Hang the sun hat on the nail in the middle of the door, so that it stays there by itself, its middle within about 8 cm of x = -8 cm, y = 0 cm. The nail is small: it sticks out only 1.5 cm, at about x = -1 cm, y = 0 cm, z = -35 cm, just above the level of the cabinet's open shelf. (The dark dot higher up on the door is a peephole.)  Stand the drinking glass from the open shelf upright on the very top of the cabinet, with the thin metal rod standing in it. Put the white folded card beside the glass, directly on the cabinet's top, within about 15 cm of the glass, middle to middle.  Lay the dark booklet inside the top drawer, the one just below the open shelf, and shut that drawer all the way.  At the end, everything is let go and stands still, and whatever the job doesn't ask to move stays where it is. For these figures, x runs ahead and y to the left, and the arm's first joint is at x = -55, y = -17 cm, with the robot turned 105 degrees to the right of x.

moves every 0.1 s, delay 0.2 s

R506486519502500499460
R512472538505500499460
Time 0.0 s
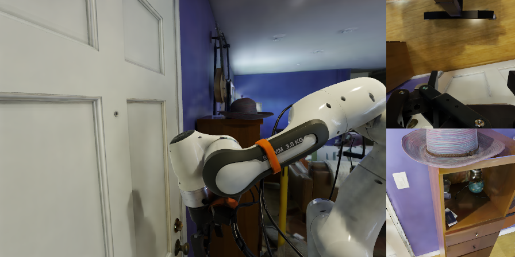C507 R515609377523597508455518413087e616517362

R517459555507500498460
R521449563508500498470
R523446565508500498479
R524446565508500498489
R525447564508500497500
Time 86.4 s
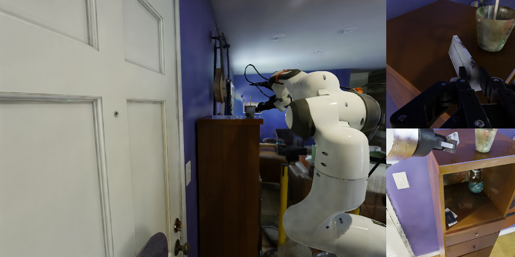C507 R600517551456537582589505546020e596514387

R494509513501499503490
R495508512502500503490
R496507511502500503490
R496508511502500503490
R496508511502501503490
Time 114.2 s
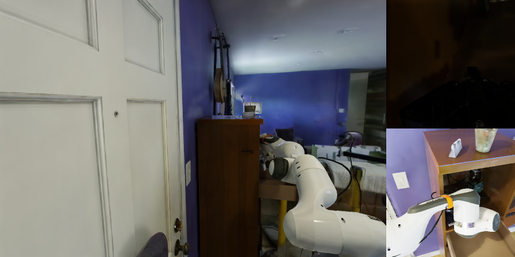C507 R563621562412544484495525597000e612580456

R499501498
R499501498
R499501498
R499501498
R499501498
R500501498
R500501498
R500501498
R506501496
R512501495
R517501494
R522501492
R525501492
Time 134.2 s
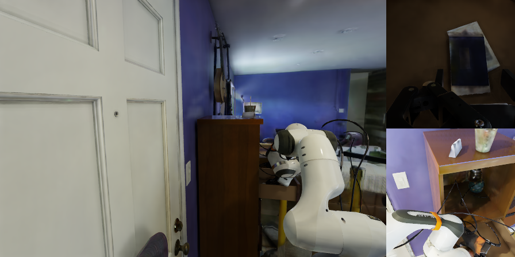C507 R633649573480572566596499529073e610544439

R507420483500501501495
R516424477498498500486
R525433473496496499489
R535458473494494498477
R542479476493493498484
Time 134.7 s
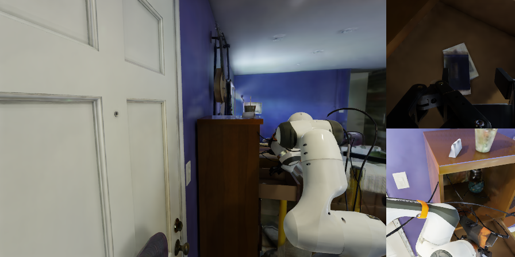C507 R638621569480573565595499531053e609534429

R544495481493492497487
R534502491495494498500
R534503498495493497484
R536503501495492496484
R543503503495490496488
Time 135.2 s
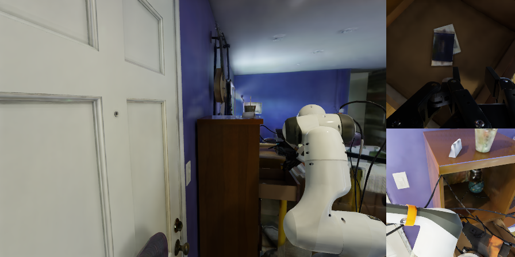C507 R653616558477580556592500538034e612530424

R538504506497492496500
R541505507497491496484
R543506506496490496484
R547506505495488495487
R540505508497490496500
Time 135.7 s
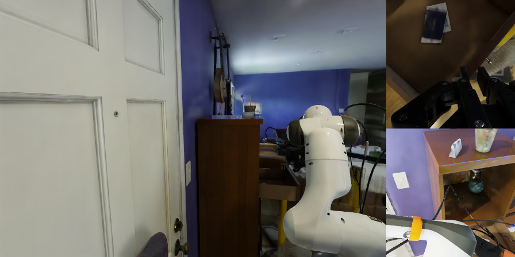C507 R666616552475585546589502546009e617533426

R534515510498491496494
R528526512499491496494
R517535514500492497495
R509539516501494498500
R503540517502495498500
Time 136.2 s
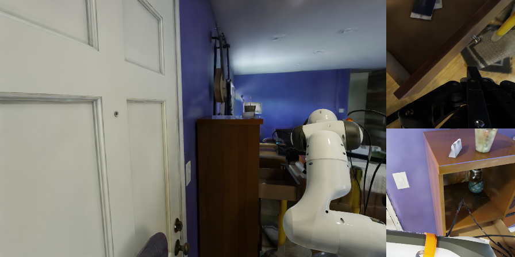C507 R676619549474588539586502551000e622538430

R501538518503496498500
R494535522506496498500
R488534524507496499500
R474523526509494501500
R464513527511493503500
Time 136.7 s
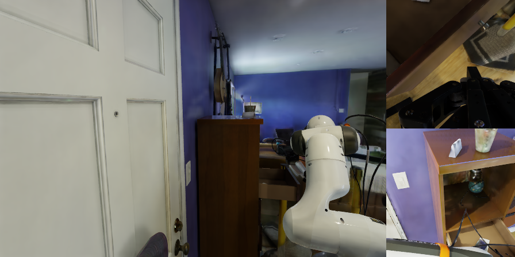C507 R675634549473590535584504555000e624543434

R465504525511494503500
R463499524512494504500
R460497523512493504500
R459495521512494505500
R453494522512493505500
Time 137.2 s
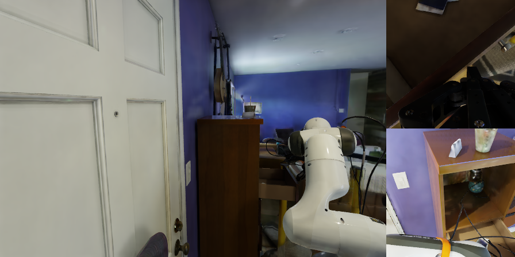C507 R665638554467587537580504560000e623544435

R449492523512493506500
R453492522512494505500
R451491522512494505500
R450490522512494505500
R455491520512494505500
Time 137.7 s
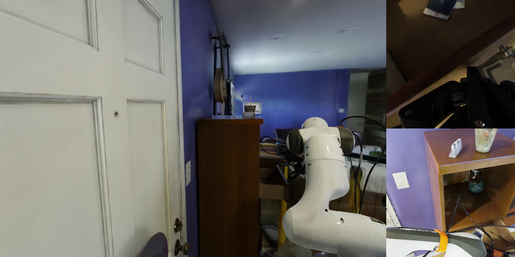C507 R650637558459582540574505567000e621543435

R453490520512494505500
R451490520512494506500
R456491519511495505500
R455491519511495505500
R458491519511495505500
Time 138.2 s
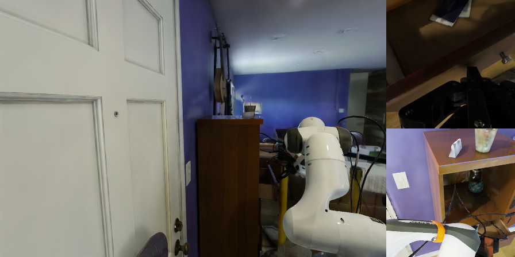C507 R635636562450576542569505573000e619542435

R461492518510496504500
R467492517510497504500
R473493516508498503500
R478494515507500502500
R481495514507501501500
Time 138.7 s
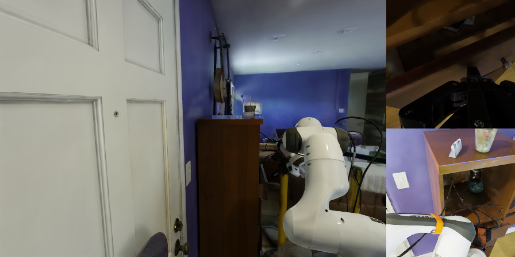C507 R622635565443570543563504577000e617542436

R483496514506501501500
R484496514506501500500
R485496513506501500500
R485496513506502501500
R485496513506502501500
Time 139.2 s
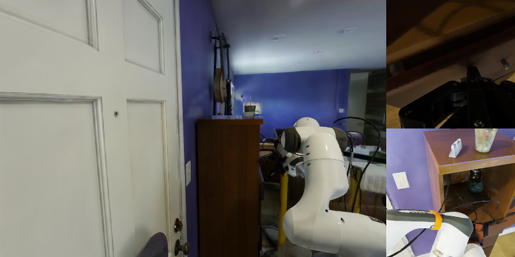C507 R617634566442570543562504578000e616542436

R488496513506502501500
R491496512505502500500
R493496511505502500500
R495496511505502500500
R495496511505502500500
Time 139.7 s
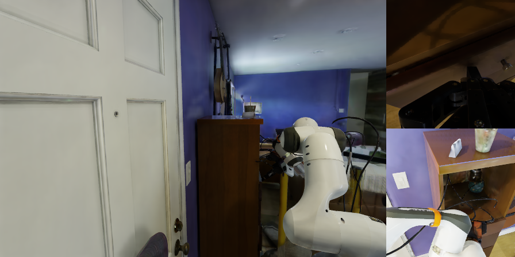C507 R614634567442569543562503578000e615542436

R495496511505502500500
R495496509505502500500
R496497506504501501500
R497498504
R496498504
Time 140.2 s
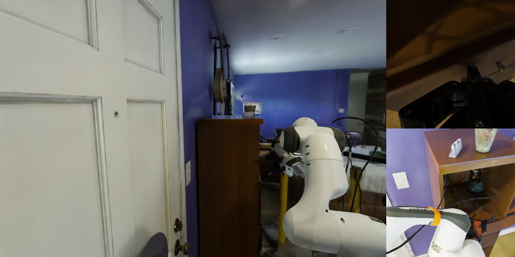C507 R614634568443568545563501577000e615541436

R496498503
R496498503
R496498502
R496498502
R496498502
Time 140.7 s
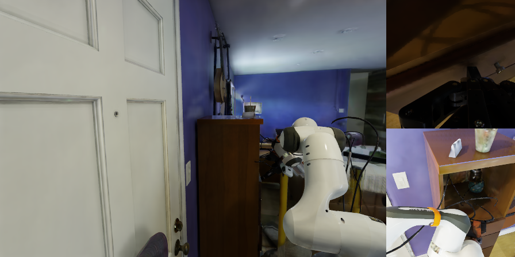C507 R614634569443567547564500577000e615541436

R496498502
R496498502
R496498502
R496498502
R506489495500499501522
R516481489500499501522
R525473482500499501540
R533469476499499501531
R540469470498499500540
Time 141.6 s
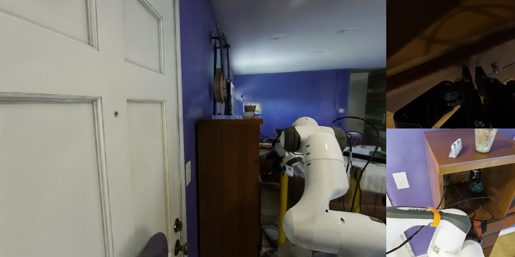C507 R615630569443566549564499577021e615540434

R544472467498499500535
R545475465497499499540
R544478464496498499539
R534487470496498498530
R523496477496498498521
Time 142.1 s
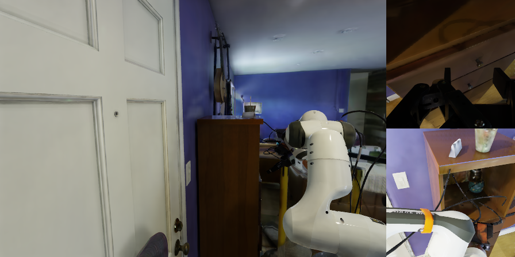C507 R626618563442564551565498576061e617535429

R515504482496498498512
R510508485495497498500
R510509487495497498500
R511508488496498497500
R511506491497499498500
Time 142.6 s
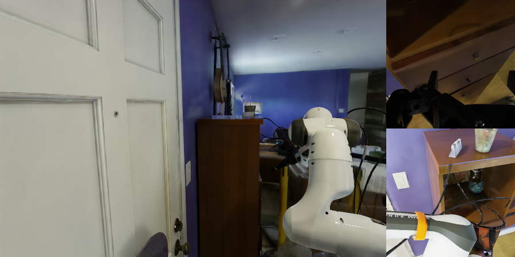C507 R630614559442564550565499576087e618533426

R509504494
R505502497
hold
hold
hold
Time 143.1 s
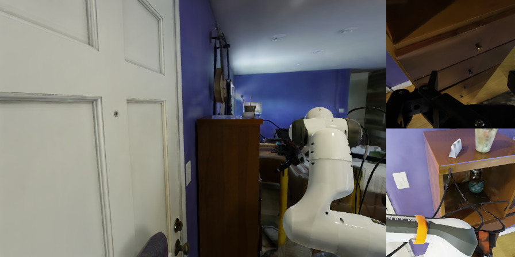C507 R633616556443567547563499578087e619533425

R499499502
R499499502
R499499502
R499499502
R499499502
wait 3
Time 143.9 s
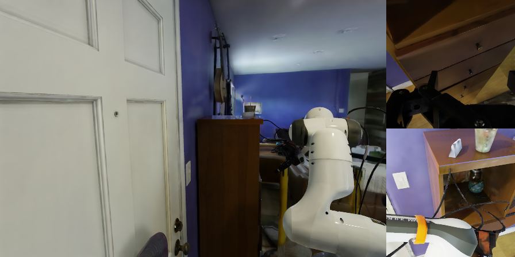C507 R633616556443567547563500577087e619533425

hold
hold
hold
hold
hold
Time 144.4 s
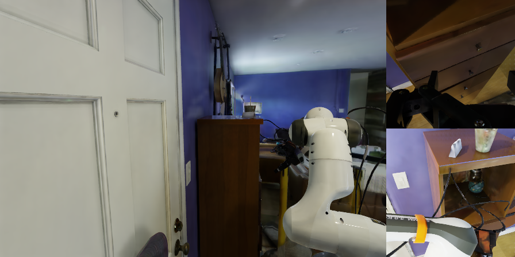C507 R633616557443567547563500577087e618533425

hold
hold
hold
hold
hold
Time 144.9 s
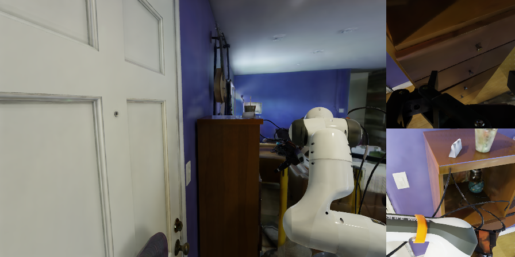C507 R633616557443567547563500577087e618533425

hold
hold
hold
hold
hold
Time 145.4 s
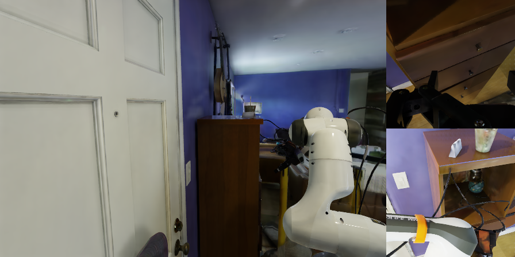C507 R633616557443567547563500577087e618533425

done
